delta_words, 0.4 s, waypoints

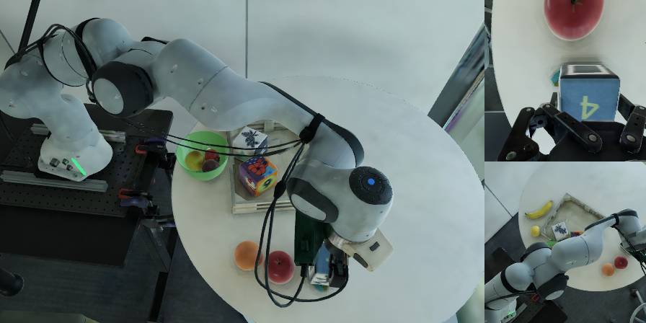R 209 813 296, 0 100 0, 13 0 99, 88. Camera 872, 0 81 59, 100 0 0

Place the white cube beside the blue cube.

R left 21 up 69 away 36 ccw 5
